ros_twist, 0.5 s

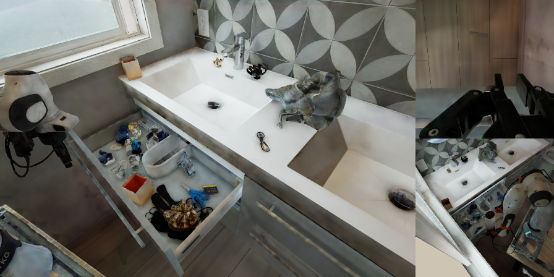R 289 237 -127, -13 4 -99, 30 95 0, 19. Camera 106 -475 434, 63 36 -69, 46 -89 -5

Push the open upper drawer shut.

twist: {linear: {x: 0.096, y: -0.029, z: 0.002}, angular: {x: -0.03, y: -0.04, z: 0.01}}
gripper: {position: 0.020}
